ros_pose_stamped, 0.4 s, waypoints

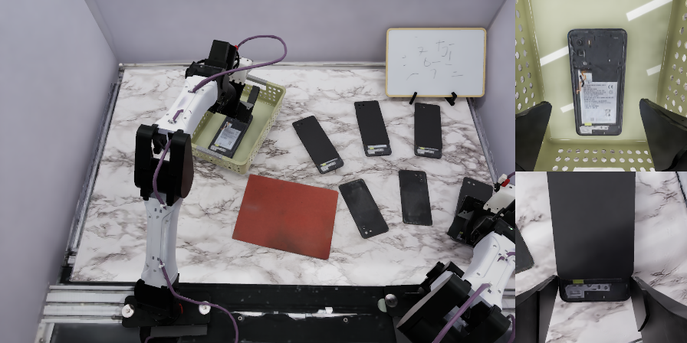R 146 -431 48, 53 -28 -80, -47 -88 0, 76. L 508 151 92, 44 -20 -87, -42 -91 -1, 92. Camera -155 76 940, 49 0 -87, -3 -100 -2
right_pose: {position: {x: 0.1462, y: -0.4313, z: 0.0478}, orientation: {x: 0.921, y: -0.229, z: 0.305, w: 0.074}}
right_gripper: {position: 0.0756}
left_pose: {position: {x: 0.5077, y: 0.1513, z: 0.0922}, orientation: {x: 0.945, y: -0.209, z: 0.246, w: 0.051}}
left_gripper: {position: 0.0918}

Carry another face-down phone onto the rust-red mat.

right_pose: {position: {x: 0.1840, y: -0.3966, z: 0.0863}, orientation: {x: 0.918, y: -0.226, z: 0.315, w: 0.080}}
right_gripper: {position: 0.0612}
left_pose: {position: {x: 0.4815, y: 0.1339, z: 0.1466}, orientation: {x: 0.948, y: -0.208, z: 0.235, w: 0.052}}
left_gripper: {position: 0.0924}
